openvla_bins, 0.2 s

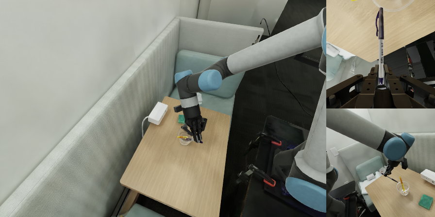R 157 134 716, 25 95 19, 89 -30 33, 9. Camera 817, 6 -65 -75

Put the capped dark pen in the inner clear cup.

129 127 129 127 129 128 0
